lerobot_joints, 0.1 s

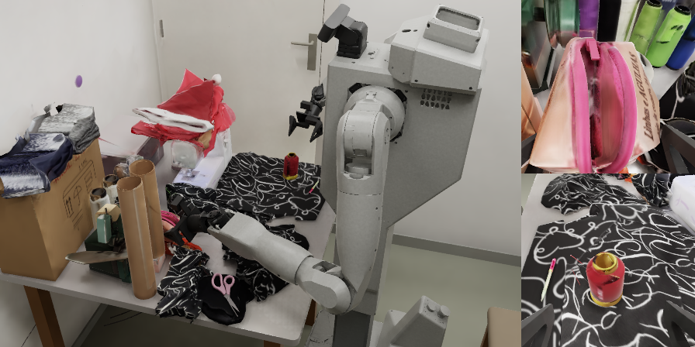R joints 18 -84 22 90 -52 33 63, 368 -427 138, 8 90 -42, 100 -8 1, 89. L joints -7 21 -14 -105 34 25 -15, 588 200 96, 89 -14 -44, -8 -98 17, 88. Camera -239 1476 1323, 31 -76 -56, -93 -38 0
{"right_j1.pos": 17.7, "right_j2.pos": -84.0, "right_j3.pos": 22.4, "right_j4.pos": 90.2, "right_j5.pos": -52.1, "right_j6.pos": 33.0, "right_j7.pos": 63.4, "right_grip.pos": 99, "left_j1.pos": -7.0, "left_j2.pos": 21.4, "left_j3.pos": -14.0, "left_j4.pos": -104.5, "left_j5.pos": 34.5, "left_j6.pos": 25.0, "left_j7.pos": -14.7, "left_grip.pos": 97}

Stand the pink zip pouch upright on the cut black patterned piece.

{"right_j1.pos": 17.7, "right_j2.pos": -84.0, "right_j3.pos": 22.4, "right_j4.pos": 90.2, "right_j5.pos": -52.1, "right_j6.pos": 33.0, "right_j7.pos": 63.4, "right_grip.pos": 100, "left_j1.pos": -6.9, "left_j2.pos": 21.4, "left_j3.pos": -14.0, "left_j4.pos": -104.4, "left_j5.pos": 34.5, "left_j6.pos": 25.0, "left_j7.pos": -14.7, "left_grip.pos": 100}
